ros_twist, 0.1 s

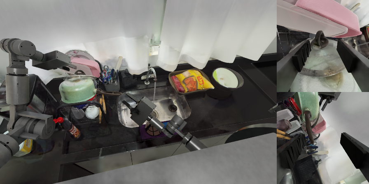R 516 -38 260, 76 62 21, 10 -42 90, 60. L 737 260 358, 42 -41 -81, -26 -91 33, 46. Base. Head -11 52. Camera 61 -12 892, 61 -13 -78, -20 -98 0

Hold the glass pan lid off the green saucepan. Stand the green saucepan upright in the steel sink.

right_twist: {linear: {x: 0.076, y: 0.145, z: -0.024}, angular: {x: -0.37, y: 0.04, z: 0.16}}
right_gripper: {position: 0.060}
left_twist: {linear: {x: 0.055, y: -0.025, z: -0.106}, angular: {x: 0.00, y: 0.00, z: 0.00}}
left_gripper: {position: 0.046}
cmd_vel: {linear: {x: 0.000, y: 0.000}, angular: {z: 0.00}}
head: {pan: 0.00, tilt: 0.00}
